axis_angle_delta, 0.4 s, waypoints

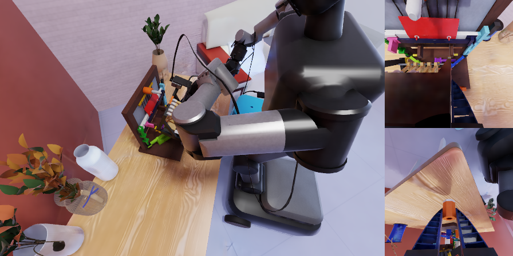R 212 -455 56, 27 42 -87, -84 54 0, 27. L 397 -47 223, 61 -13 -78, -7 -99 12, 10. Camera 220 458 796, 13 -55 -83, -97 -22 -1

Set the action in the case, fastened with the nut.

right rotation: -0.22 -0.97 0.05 0.1; gripper: 0.0
left position: 1.0 -1.4 0.2; rotation: 0.67 0.70 0.25 2.7; gripper: 0.0
